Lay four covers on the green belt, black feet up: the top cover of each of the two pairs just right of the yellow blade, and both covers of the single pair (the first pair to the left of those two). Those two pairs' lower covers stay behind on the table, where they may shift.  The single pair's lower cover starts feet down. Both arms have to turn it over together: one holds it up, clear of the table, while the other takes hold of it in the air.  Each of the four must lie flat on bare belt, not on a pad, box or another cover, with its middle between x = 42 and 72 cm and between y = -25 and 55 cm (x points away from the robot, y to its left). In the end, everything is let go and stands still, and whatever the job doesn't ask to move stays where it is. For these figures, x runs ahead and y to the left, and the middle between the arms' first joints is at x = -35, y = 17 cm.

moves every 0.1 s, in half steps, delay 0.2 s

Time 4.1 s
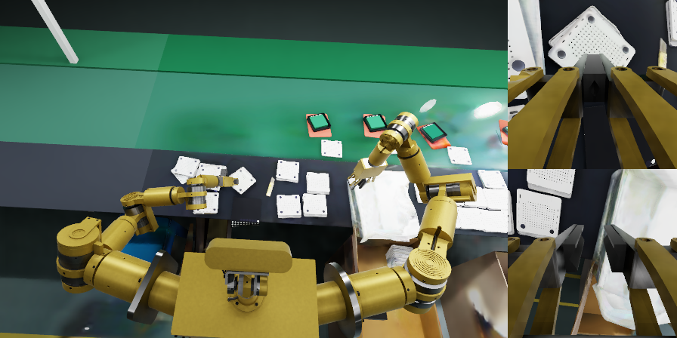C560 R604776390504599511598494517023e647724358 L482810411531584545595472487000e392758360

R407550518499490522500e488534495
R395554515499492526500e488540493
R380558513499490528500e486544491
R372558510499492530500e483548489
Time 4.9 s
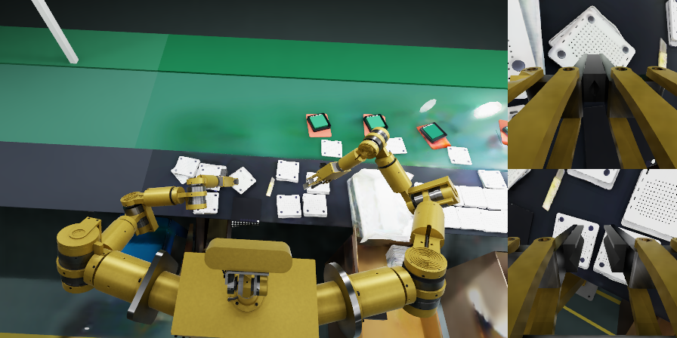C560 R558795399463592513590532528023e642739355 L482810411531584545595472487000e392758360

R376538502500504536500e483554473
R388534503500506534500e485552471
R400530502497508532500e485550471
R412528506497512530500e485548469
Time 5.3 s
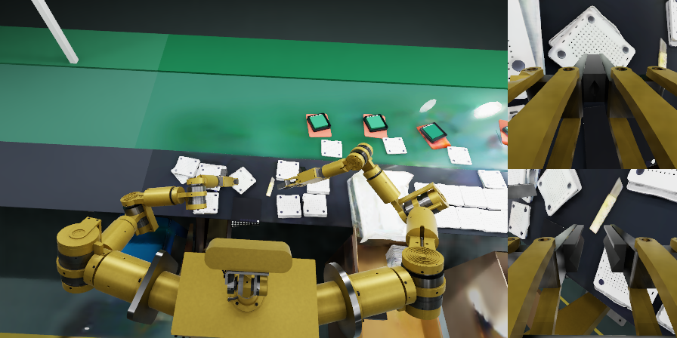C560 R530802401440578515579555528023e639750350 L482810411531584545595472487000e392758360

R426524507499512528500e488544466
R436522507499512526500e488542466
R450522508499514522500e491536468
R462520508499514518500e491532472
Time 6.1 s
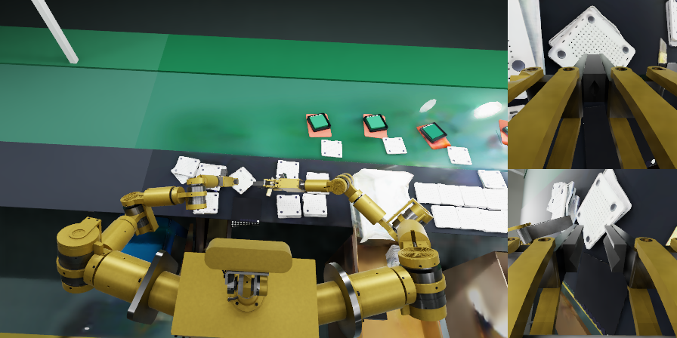C560 R505808408420552529558580516023e634765339 L482810411531584545595472487000e392758360

R496504500e496504498
hold
hold
hold
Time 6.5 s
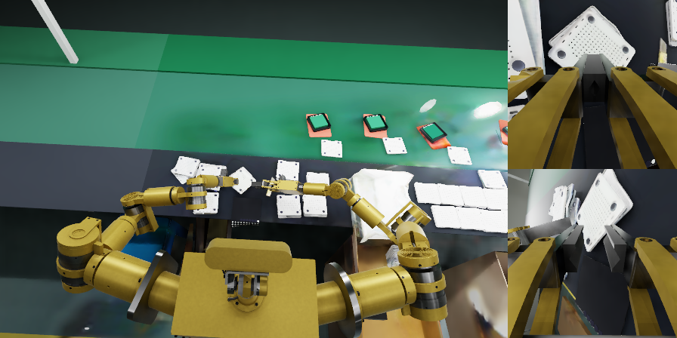C560 R503810408419550531556581515023e634767337 L482810411531584545595472487000e391758360

hold
L492510500500502500500e488502499
L482526501502508504500e470504497
L474532501502508506500e468504497
L484518501e480502499
L494506500
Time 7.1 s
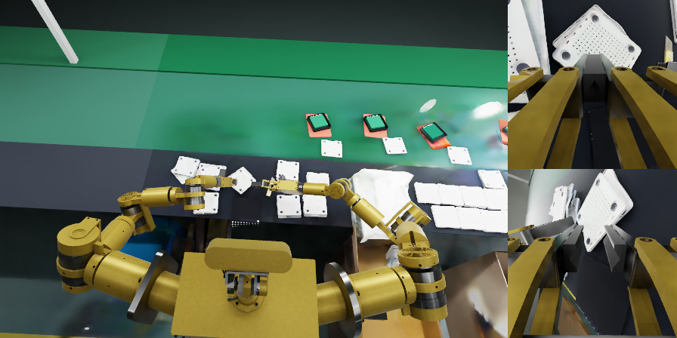C560 R503810408419550531556581515023e634767337 L480812412531584545595474483000e389758360

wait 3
L500502500
L498504500
L498506500
L500506500
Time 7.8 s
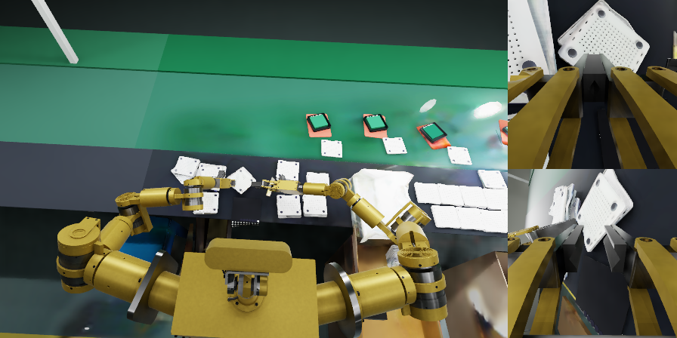C560 R503809408419550531556581515023e634767337 L479814412531584545595474482000e387758359

L500506500
hold
hold
L500504500
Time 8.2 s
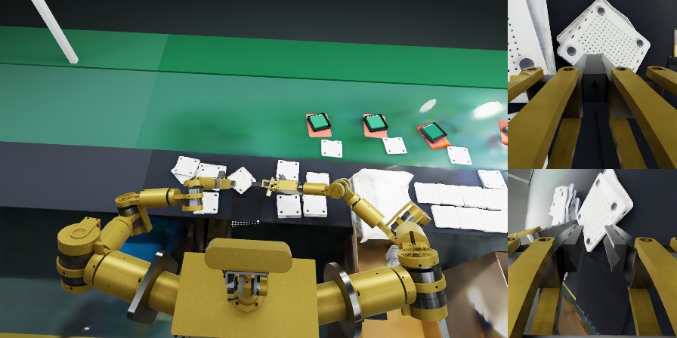C560 R503809408419550531556581515023e634767337 L479815412531584545595474482000e387759359

L500506500
L498504498
L498504498
L500506500
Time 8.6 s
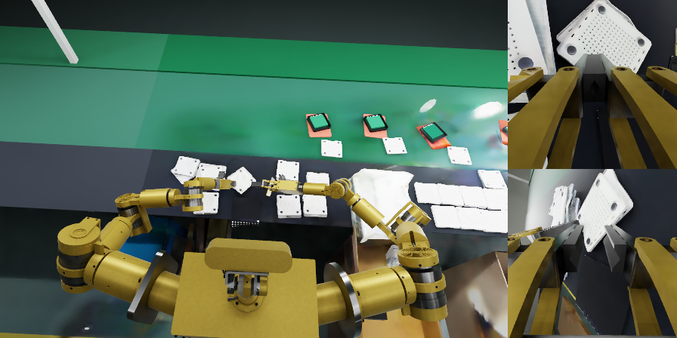C560 R503809408419550531556581515023e634767337 L479815412531584545595474482000e387759359

L500506500
L500504498
L498504498
L498504500
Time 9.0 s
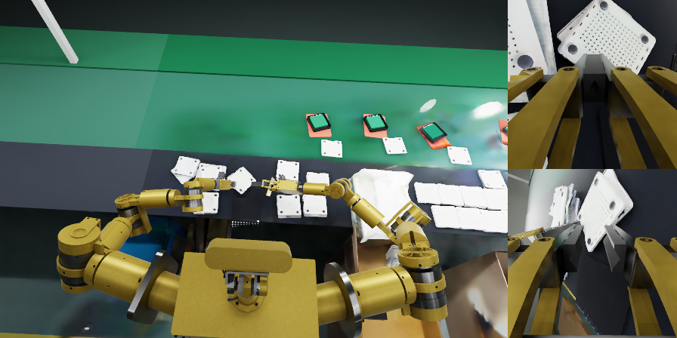C560 R503809408419550531556581515023e634767337 L479816411531584545595474482000e386759359

hold
hold
hold
hold
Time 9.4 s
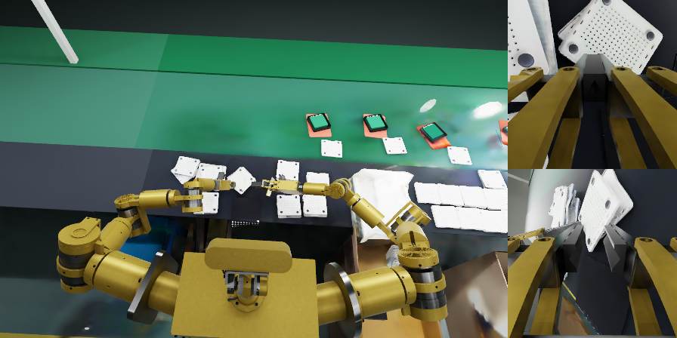C560 R503809408419550531556581515023e634767337 L479817411531584545595474482000e386760358

L500502498
L500504498
L500506500
L500504500
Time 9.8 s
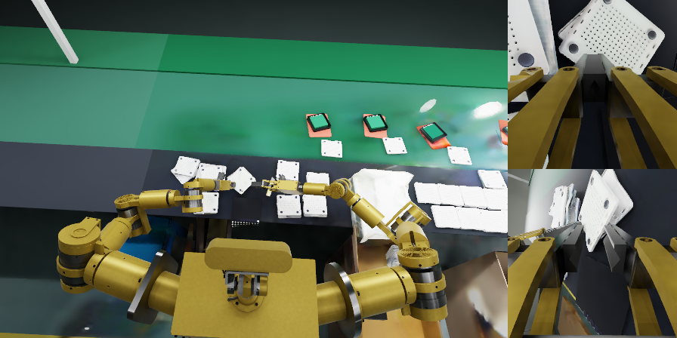C560 R503809408419550531556581515023e634767337 L478817411531584545595474482000e386760358

L500504498
L500504498
hold
hold
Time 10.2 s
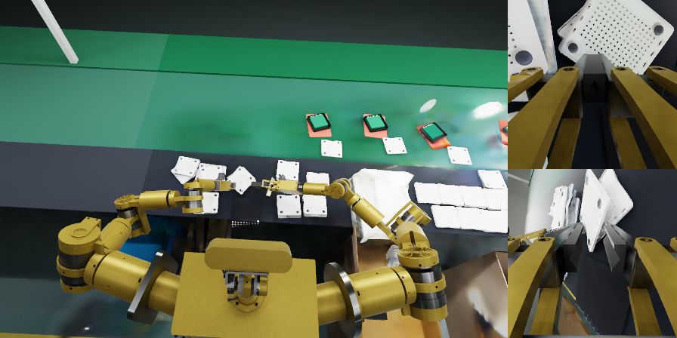C560 R503809408419550531556581515023e634767337 L479818411531584545595474482000e386760358

hold
hold
R492508504496502494500
R484514509489502488500
R482504509494502492500
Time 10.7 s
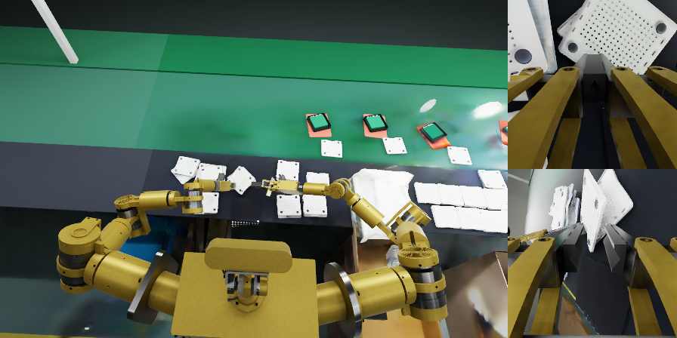C560 R503810408420551531557581514023e633767337 L479818411531584545595474482000e386760358

R481502513496502494500
R480510511490502490500
R480504509492502492500
R476496509
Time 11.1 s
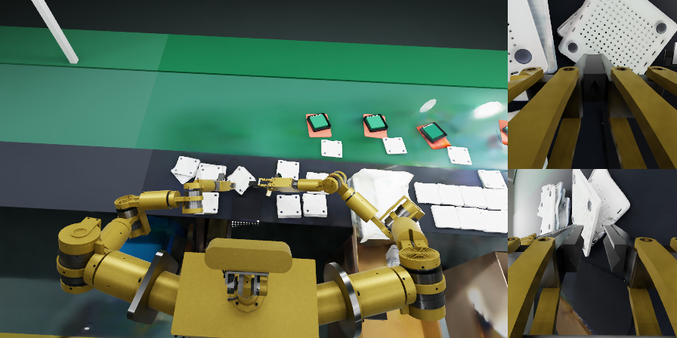C560 R500813410424559529563577508023e627765342 L479818411531584545595474482000e386760358

R474500509
R472502509
R476502509
R488500503500500500477
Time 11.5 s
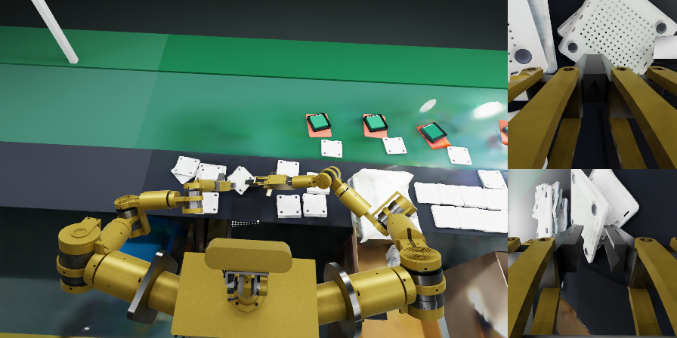C560 R496814412426561528565576505023e621763345 L479818411531584545595474482000e386760358

R496498500500500500477
R500500500500500500488
R500500500500500500492
R500500500500500500492
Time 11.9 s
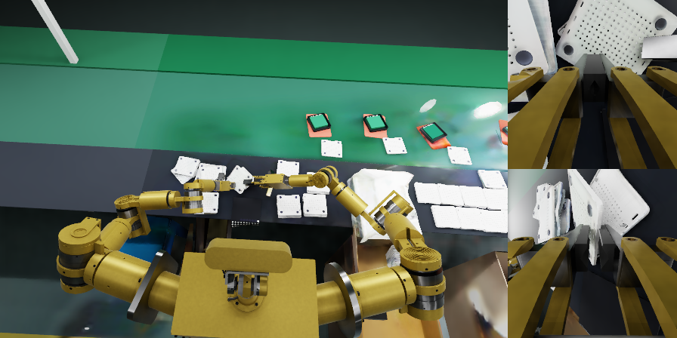C560 R494814413426561528565576506010e618763346 L479818411531584545595474482000e386760358

R500502500500500500492
R500482500 L491474488
R500460500 L485448477
R502442508502500500493 L476432461502502500524
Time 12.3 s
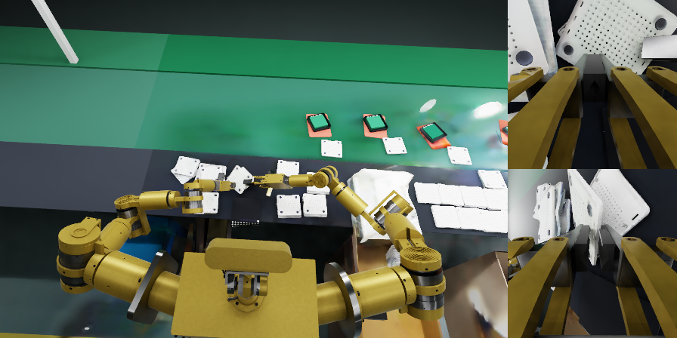C560 R493813412426561528565576505009e619762346 L478818410531584545595475482000e385760358

R509434514502500500495 L468420449502502498524
R519428529 L461422440502502498520
R528426543 L459426436
R517454531 L480456463e514506495
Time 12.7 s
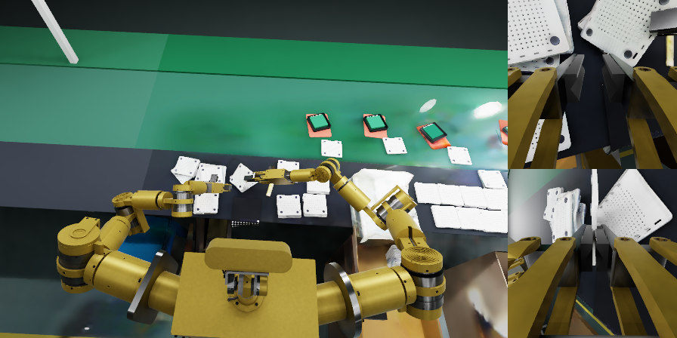C560 R494802413426561527565576506002e620758350 L471804401530584545595475482022e384758359

R507484514 L500484492e512510493
L504500496
hold
hold
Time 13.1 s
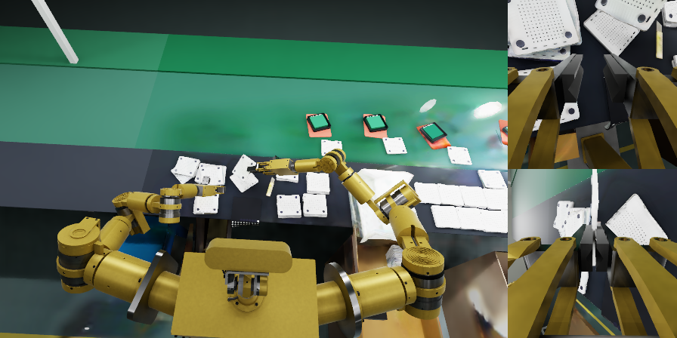C560 R497794419426561528565576506002e621754353 L466796395531583546595475481024e384758359

hold
R501500524498508502499e494500500
R508502586496528508499e480506499
R523508653495552518499e466512496
R544520690493568524499e454518492
R566538685491570524499e446518490
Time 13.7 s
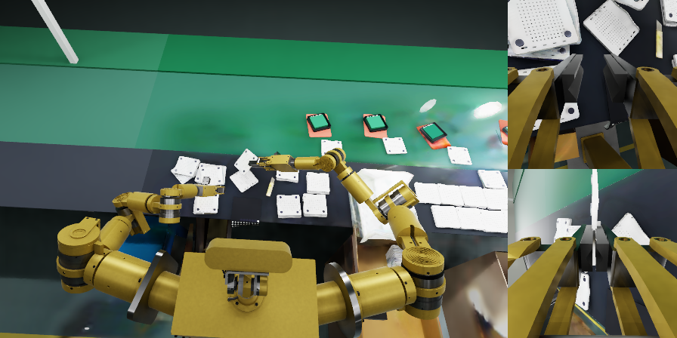C560 R500795432428558538561579495002e618754353 L466796395531583546595475481024e385758359

R577550665493568524499e441518489
R575558621495558522499e447516488
R557554572495540516499e462512490
R536538538496524510499e474508493
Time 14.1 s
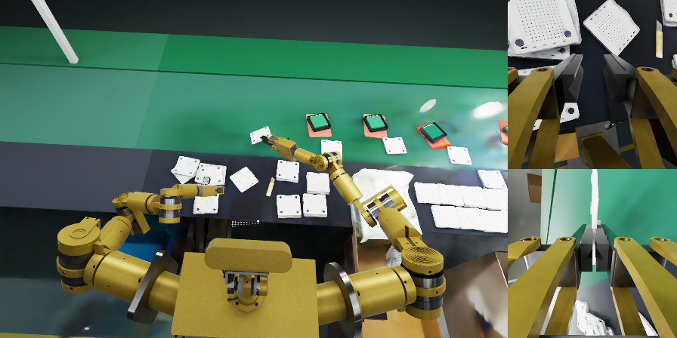C560 R515802470447549569535587466002e608758351 L466796395531583546595475481024e385758359

R509514512498508504499e490504496
R500506500
hold
hold
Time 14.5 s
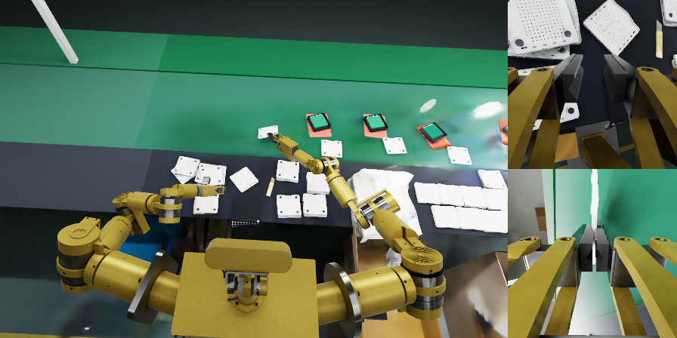C560 R522808478455547576524588460002e603759350 L466796395531583546595475481024e385758359

hold
R500506498
R498512498500502502499
R498522500496502498519
R496528502492500494519
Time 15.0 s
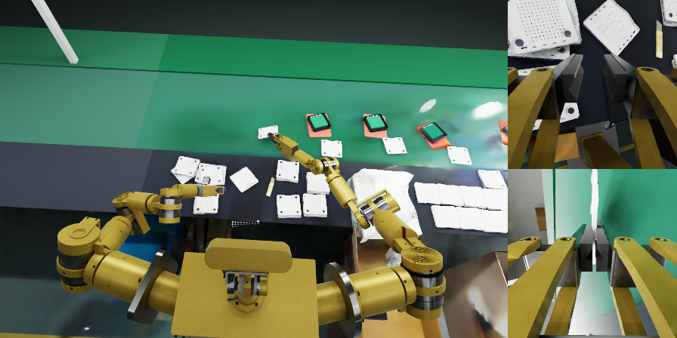C560 R522809478455547576524588460002e603759350 L466796395531583546595475481024e385758359

R494516506494500496515
R498516500490500496500
R502522494486500493500
R504514492484500491500
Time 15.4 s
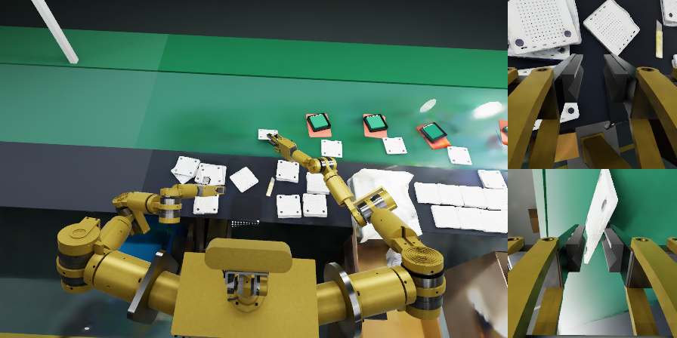C560 R522815478457552574526585455020e599756351 L466796395531583546595475481024e385758359

R506508490481500489500
R509500486490500494500
R509490484
R515502483
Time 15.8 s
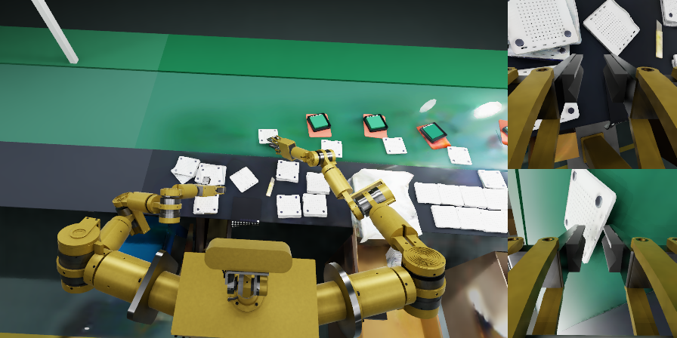C560 R522818476461563567531577445020e597751355 L466796395531583546595475481024e385758359

R515490481
R515474477
R525446467502498498480
R530426459502500498480
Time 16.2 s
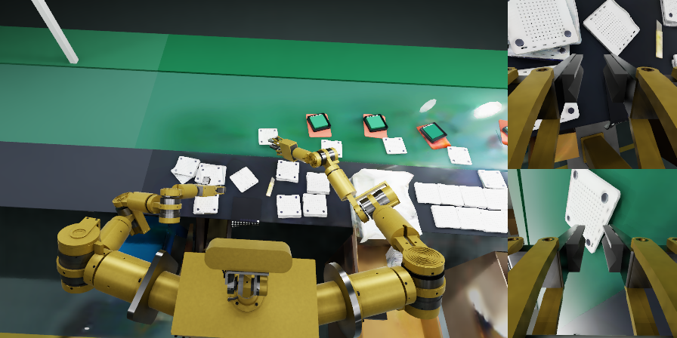C560 R524815472460563566531577444020e603754354 L466796395531583546595475481024e385758359

R536418458502500498491
R532416457
R523452475
R508486498
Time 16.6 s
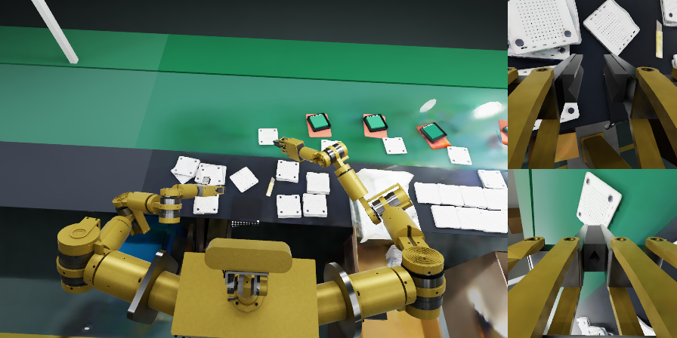C560 R529800462461564566532577444000e613755353 L466796395531583546595475481024e385758359

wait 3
L500502504e504498502
L503506512498504506500e506492508
L503510520499510512500e515482513
L507510532497514516500e519476519
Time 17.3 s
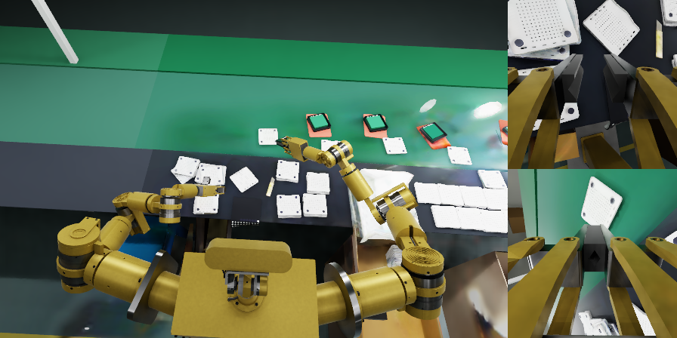C560 R531797460461564566532577445000e617755353 L466797395530584545595476481024e385758360

L508512538495516518500e523470523
L512510544495518518500e525462527
L512508546493520518500e525456527
L514502545489522517500e529452529
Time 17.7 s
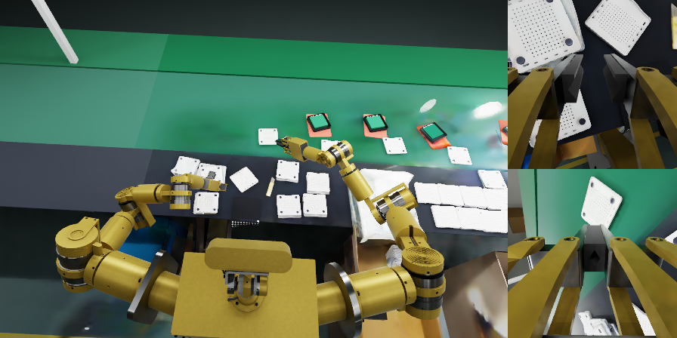C560 R531797460461564566532577445000e617755353 L468801401524589539595487470024e389753363

L516494545487524513500e529450527
L520484543486522507500e527446525
L524478539486520503500e527444523
L526472537488522499500e525446521
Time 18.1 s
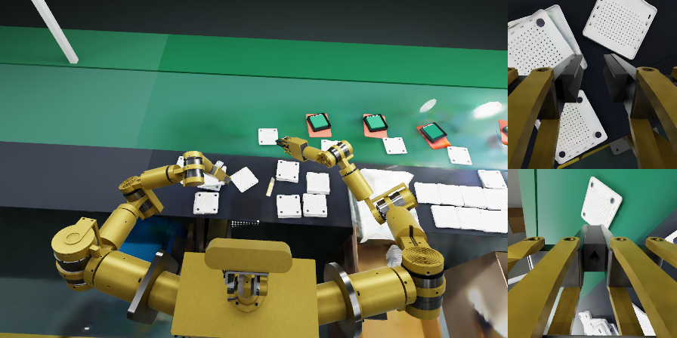C560 R531797460461564566532577445000e617755353 L470802410520594526588495453024e394743369

L529466533490520494500e523448517
L527464529492516492500e523450515
L527464525492514492500e521456511
L523468519494510492500e518462509
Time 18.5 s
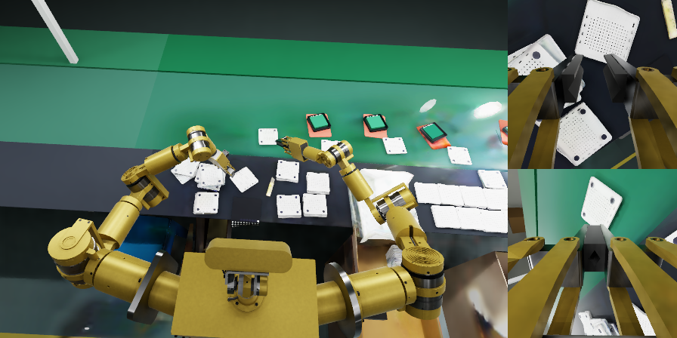C560 R531797460461564566532577445000e617755353 L476797416524596514579489440024e399733373

L521474515498506494500e512472505
L510484510498504496500e506482504
L504492504e502492502
hold
